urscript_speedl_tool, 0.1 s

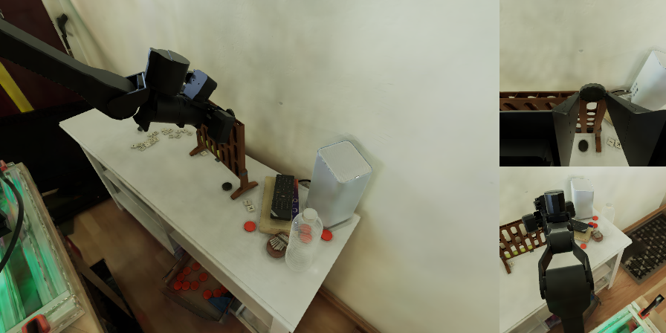R -58 317 516, 68 46 57, 63 2 -77, 29. Camera 586, 0 69 73, 100 0 0

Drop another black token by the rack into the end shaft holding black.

speedl(in_tool([0.012, 0.001, 0.016, 0.00, 0.00, 0.00]), a=5)
rq_move(181)
